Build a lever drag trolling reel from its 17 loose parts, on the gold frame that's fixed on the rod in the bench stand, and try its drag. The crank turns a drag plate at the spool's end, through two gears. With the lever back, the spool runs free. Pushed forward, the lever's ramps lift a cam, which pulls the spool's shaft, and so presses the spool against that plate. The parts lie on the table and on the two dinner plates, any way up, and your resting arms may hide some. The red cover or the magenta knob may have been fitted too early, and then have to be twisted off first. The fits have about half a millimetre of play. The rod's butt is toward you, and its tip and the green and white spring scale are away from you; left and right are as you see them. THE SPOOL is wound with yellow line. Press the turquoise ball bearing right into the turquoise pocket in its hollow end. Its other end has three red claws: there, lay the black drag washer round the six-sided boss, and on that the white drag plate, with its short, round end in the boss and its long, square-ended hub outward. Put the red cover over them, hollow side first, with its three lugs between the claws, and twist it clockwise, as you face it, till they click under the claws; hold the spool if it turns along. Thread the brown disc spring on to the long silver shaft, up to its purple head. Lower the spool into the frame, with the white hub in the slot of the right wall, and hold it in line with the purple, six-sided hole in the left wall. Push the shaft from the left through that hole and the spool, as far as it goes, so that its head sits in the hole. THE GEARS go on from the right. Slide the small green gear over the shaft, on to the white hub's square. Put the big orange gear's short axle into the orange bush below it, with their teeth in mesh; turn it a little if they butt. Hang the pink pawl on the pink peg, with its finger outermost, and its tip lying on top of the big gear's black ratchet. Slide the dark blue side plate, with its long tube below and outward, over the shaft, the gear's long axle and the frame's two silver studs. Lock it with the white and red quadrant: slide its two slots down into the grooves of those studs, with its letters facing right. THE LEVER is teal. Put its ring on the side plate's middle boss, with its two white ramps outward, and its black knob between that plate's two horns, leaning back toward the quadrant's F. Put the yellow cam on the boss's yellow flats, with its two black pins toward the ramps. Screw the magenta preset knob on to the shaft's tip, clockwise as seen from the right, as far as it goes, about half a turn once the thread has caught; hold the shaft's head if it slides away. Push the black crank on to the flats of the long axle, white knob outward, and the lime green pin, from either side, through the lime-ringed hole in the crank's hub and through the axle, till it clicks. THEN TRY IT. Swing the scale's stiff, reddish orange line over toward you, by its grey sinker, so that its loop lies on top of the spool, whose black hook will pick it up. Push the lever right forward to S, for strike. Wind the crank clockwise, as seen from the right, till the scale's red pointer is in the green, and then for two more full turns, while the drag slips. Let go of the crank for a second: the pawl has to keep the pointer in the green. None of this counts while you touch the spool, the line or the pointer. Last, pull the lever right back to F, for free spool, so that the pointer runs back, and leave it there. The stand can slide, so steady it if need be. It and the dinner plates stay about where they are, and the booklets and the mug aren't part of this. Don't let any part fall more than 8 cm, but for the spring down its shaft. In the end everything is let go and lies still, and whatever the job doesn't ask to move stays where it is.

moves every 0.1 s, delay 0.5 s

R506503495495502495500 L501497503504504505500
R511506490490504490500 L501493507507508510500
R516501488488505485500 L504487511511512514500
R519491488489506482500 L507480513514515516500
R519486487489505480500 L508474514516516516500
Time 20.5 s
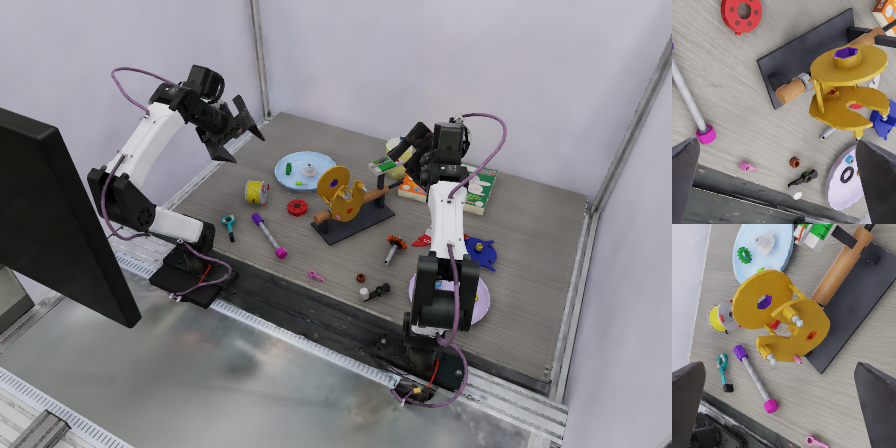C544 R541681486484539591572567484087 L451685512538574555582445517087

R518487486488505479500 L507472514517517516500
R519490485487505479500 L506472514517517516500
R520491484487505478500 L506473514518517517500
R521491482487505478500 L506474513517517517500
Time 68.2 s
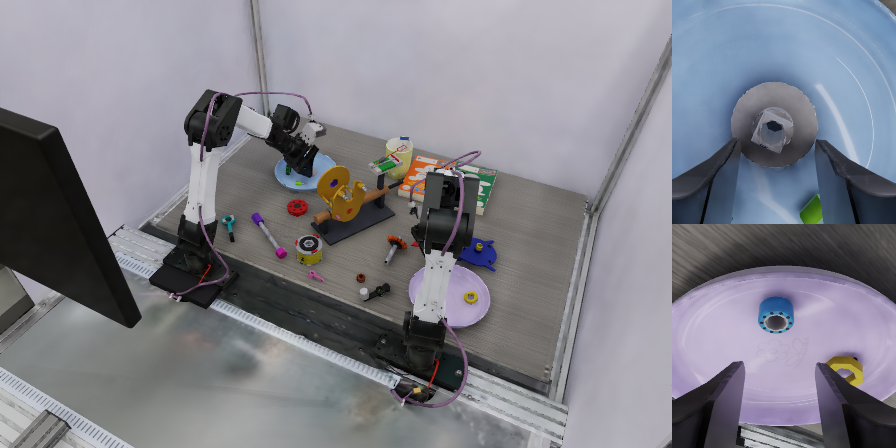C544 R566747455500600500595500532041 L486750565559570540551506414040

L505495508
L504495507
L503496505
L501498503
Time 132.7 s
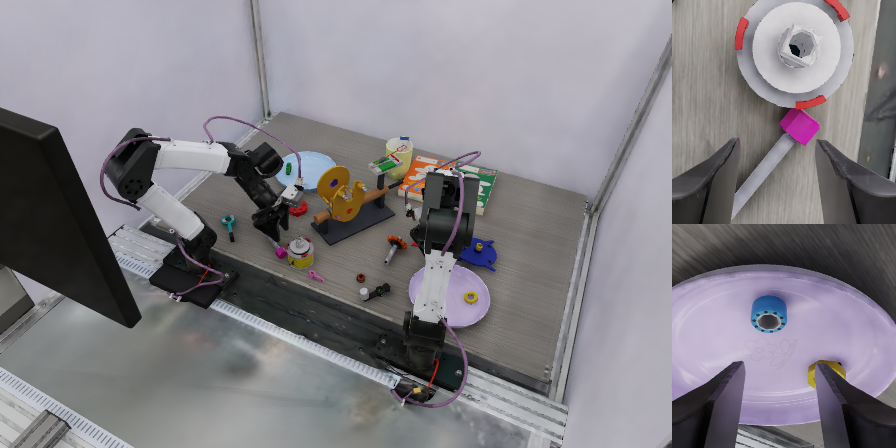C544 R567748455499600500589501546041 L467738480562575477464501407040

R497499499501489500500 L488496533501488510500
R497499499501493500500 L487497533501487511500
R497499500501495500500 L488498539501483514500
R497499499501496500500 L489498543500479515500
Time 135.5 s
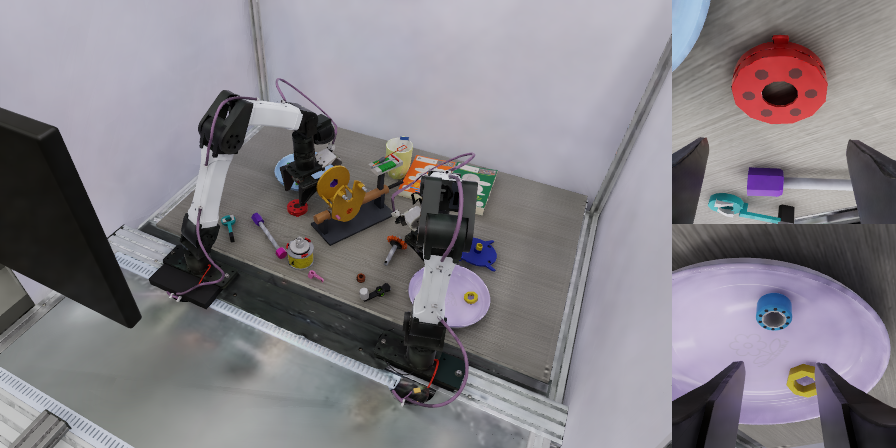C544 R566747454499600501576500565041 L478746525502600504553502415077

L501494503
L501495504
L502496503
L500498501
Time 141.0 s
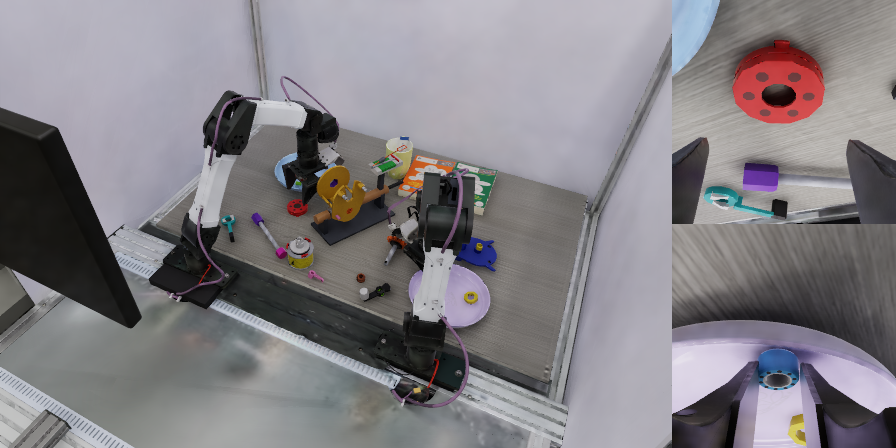C544 R564758454499600500574501567023 L479745526500600504556504417077

R470490500498474500490
R471491503499475500490
R471491505500475500490
R470491507501474500490
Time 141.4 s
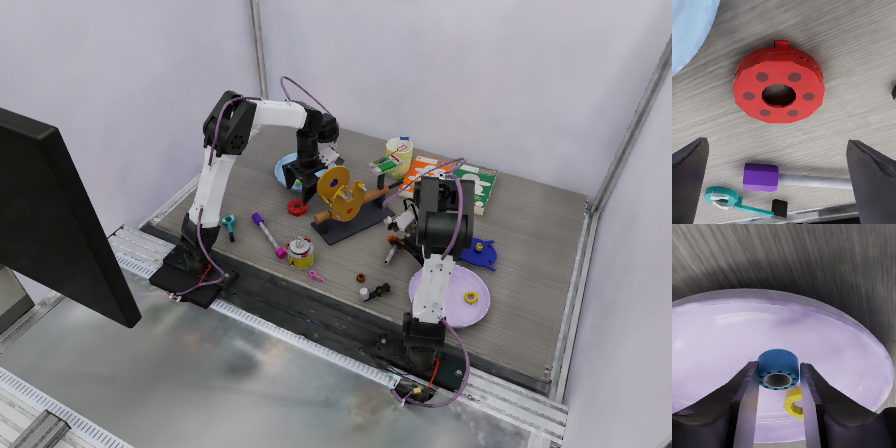C544 R560749455499600502564499577023 L479745526500600504556504417077

R469492509501474500490
R468493509501473500490
R467494511501474500490
R467497510500473500490
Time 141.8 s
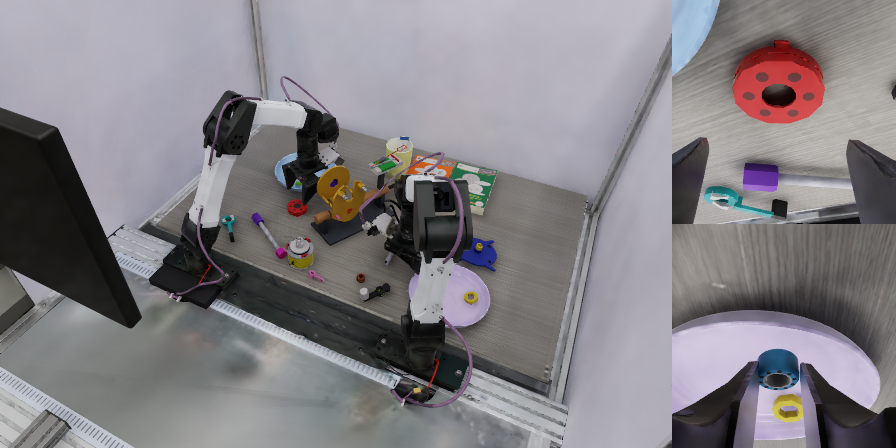C544 R551748455499600499542501591023 L479745526500600504556504417077

R466500510500473500490
R466502510499473499490
R465503511499473499490
R464503513499473499490
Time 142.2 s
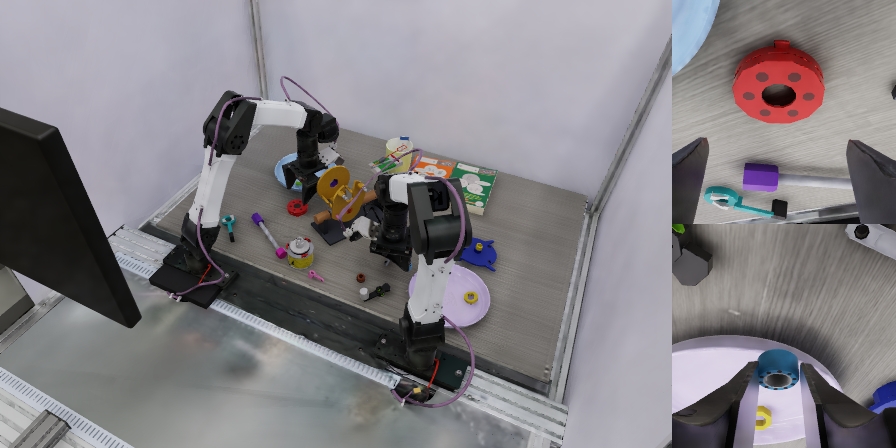C544 R542746458498600501517500599023 L479745526500600504556504417077

R464504514500473499490
R464505514500473500490
R463505515500473500490
R461506518501472500490
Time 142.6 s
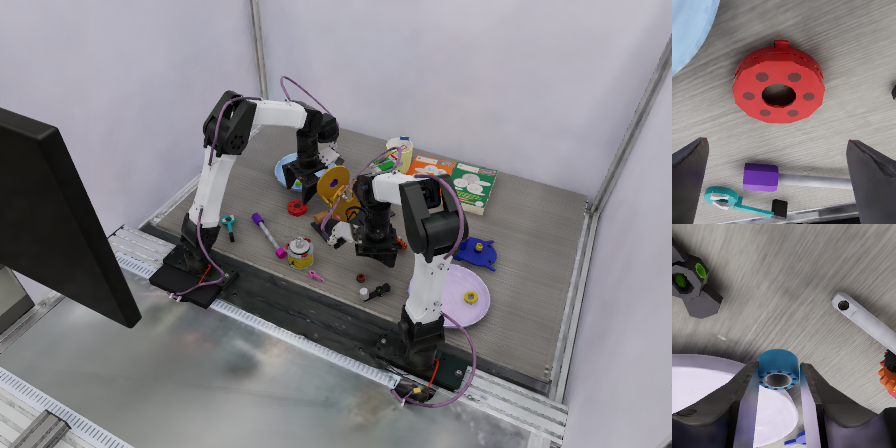C544 R532747460498600500490500599023 L479745526500600504556504417077

R460507519502474501490
R463508518502478501490
R469508516502482501490
R477511513502487501490
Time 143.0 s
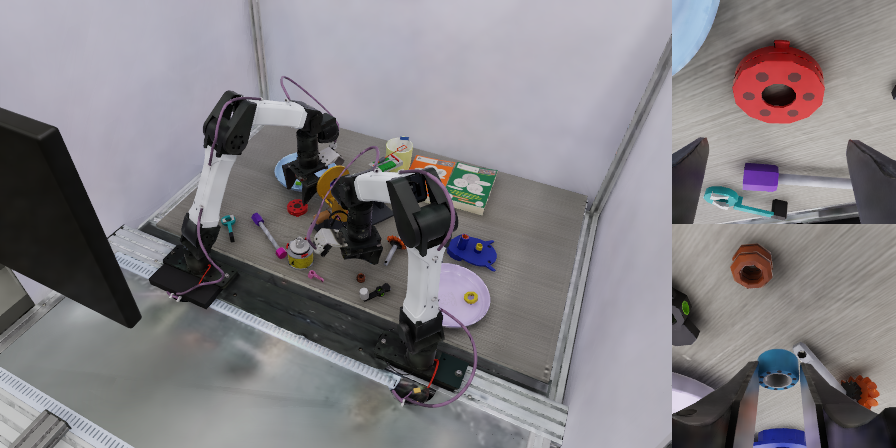C544 R522748463499600498464501593023 L479745526500600504556504417077

R483514509501491500490
R487515506501493500490
R489514505500495500490
R490512504501495500490
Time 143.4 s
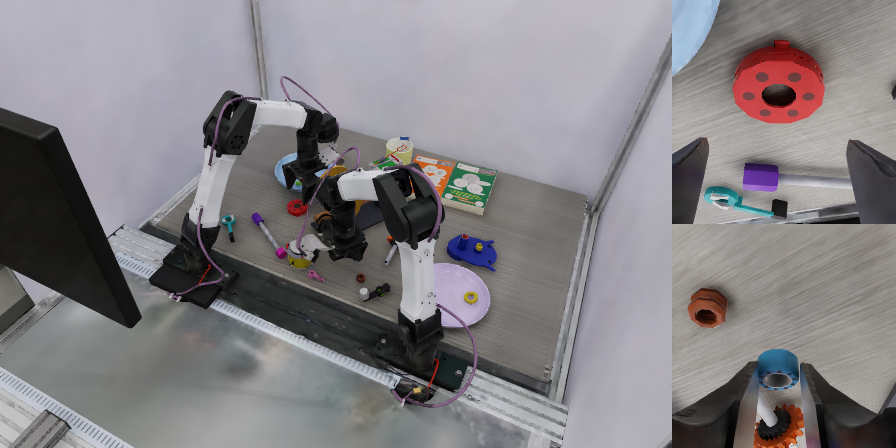C544 R512751468499600498444501583023 L479745526500600504556504417077

R491512503500496500490
R492512502500496500490
R492513501500496499490
R493512501500497499490
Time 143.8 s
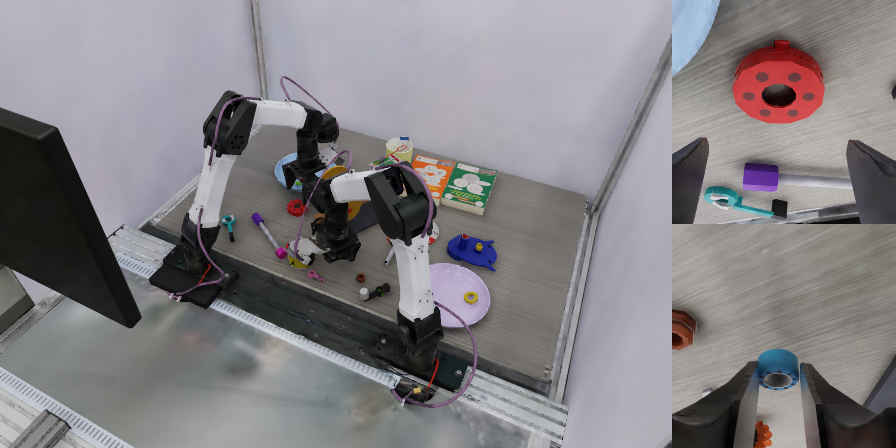C544 R509754470499600498438501578023 L479745526500600504556504417077

R494510500
R496508499
R497506499
R498505498
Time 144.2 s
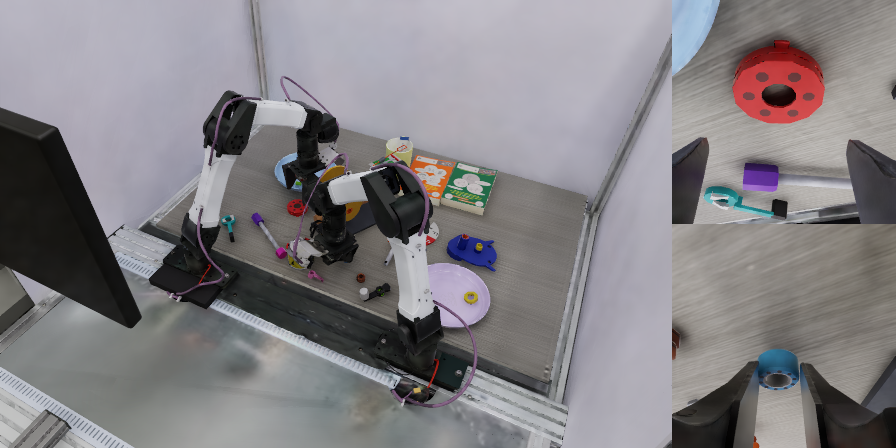C544 R507756471499600499436500577023 L479745526500600504556504417077

R498505498
R498505498
R498505498
R499504498
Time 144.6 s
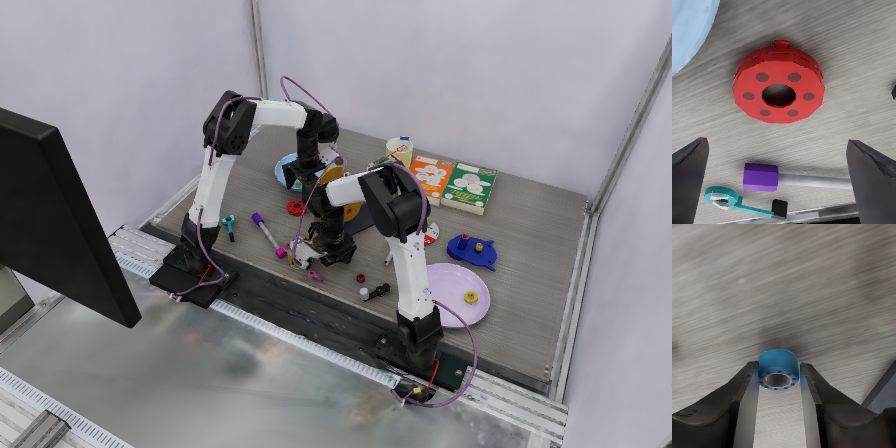C544 R506758471498600499435500576023 L479745526500600504556504417077

R500502499
hold
hold
R501500499500500500520
R501500499500500500520
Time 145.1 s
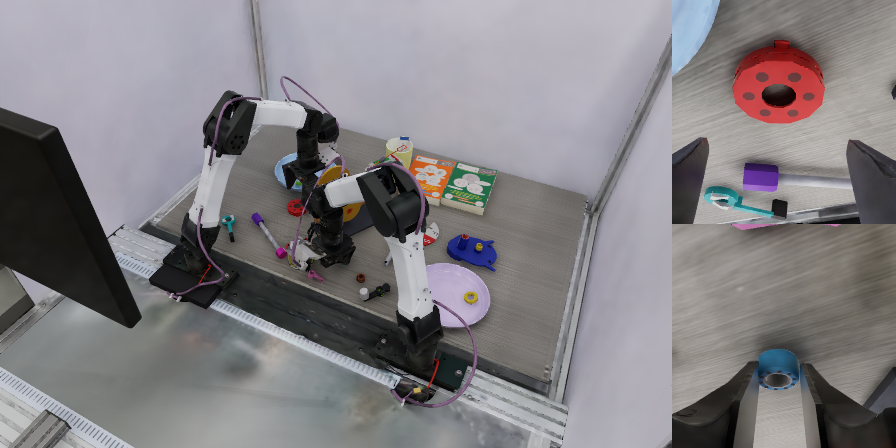C544 R506759471499600498434500575023 L479745526500600504556504417077

R501500499500500500519
hold
hold
hold
hold
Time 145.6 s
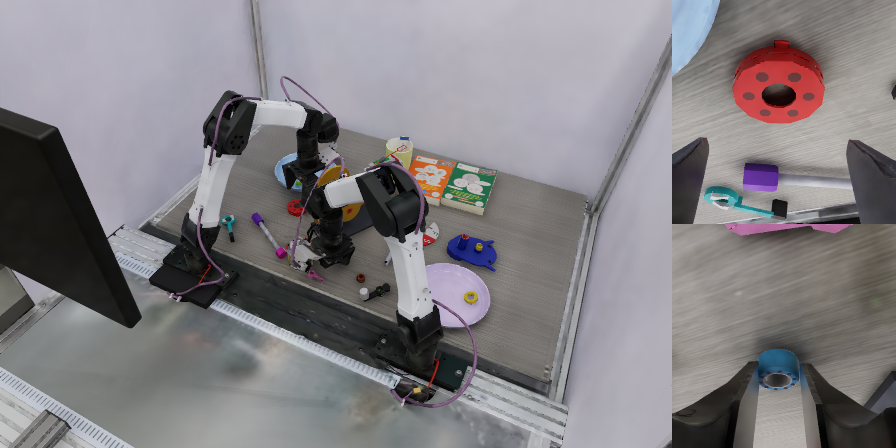C544 R505759471499600499434500575040 L479745526500600504556504417077

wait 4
R500487496498502501500 L502511503501500499500
R500474493496503502500 L503522505502500498500
R500464492496509507500 L499531502501500499500
R499455494497514512500 L493540496498500502500
R501460493496519516500 L492532494497500503500
R504470490494523517500 L495521496
R506480488492524517540 L497511498
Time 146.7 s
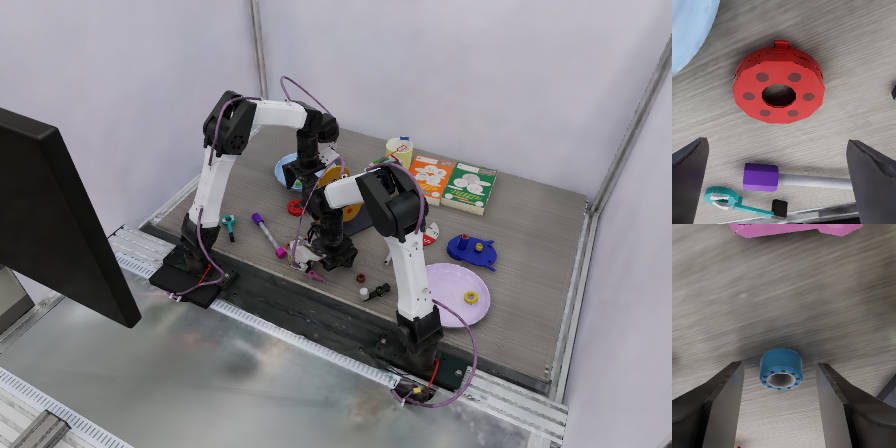C544 R506759470500600497434502575042 L479746527501600505556504417077

R506487485490525517540 L497507497
R506489482489524518534 L496506496
R506489482489525518508 L495505496
R504488484490524519500 L497503497
